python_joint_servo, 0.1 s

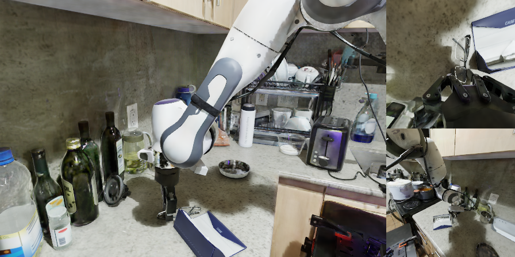R joints 6 36 1 -115 -2 152 -40, 592 79 12, 0 1 -100, -74 67 0, 44. Camera 212 563 486, 50 -81 -32, -85 -53 2
arm.servo_j([0.100, 0.635, 0.026, -2.015, -0.030, 2.654, -0.699])
arm.gripper.move(0.044)

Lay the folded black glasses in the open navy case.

arm.servo_j([0.102, 0.637, 0.023, -2.009, -0.040, 2.644, -0.700])
arm.gripper.move(0.004)
